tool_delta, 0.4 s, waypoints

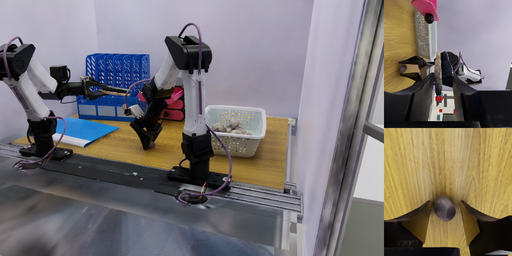R -179 476 1049, -47 87 15, 30 0 95, 53. L -366 286 1178, 95 3 30, 2 -100 2, 32. Camera 493, 0 36 93, 100 0 0

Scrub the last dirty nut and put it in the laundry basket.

R498498499501500500447 L499499500500500500468
